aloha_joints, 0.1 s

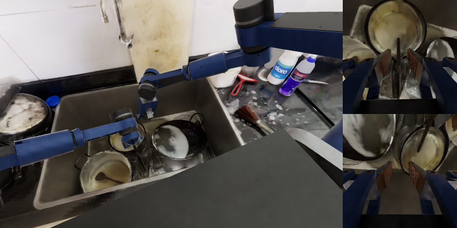R joints -17 89 -48 -95 -51 58, 534 -76 -113, 13 17 -98, -4 98 17, 32. L joints 21 106 -43 133 -61 84, 447 27 -152, 43 6 -90, 14 -99 1, 33. Torso joints 138. Base. Head -21 55. Camera 17 -23 630, 54 -21 -81, -38 -92 -1
[0.371, 1.852, -0.748, 2.319, -1.072, 1.470, 0.44, -0.296, 1.546, -0.835, -1.655, -0.888, 1.018, 0.43, 0.138, 0.000, 0.000, 0.000, -0.366, 0.961]

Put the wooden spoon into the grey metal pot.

[0.356, 1.841, -0.756, 2.302, -1.076, 1.476, 0.46, -0.287, 1.546, -0.835, -1.648, -0.895, 1.018, 0.44, 0.122, 0.000, 0.000, 0.000, -0.366, 0.960]
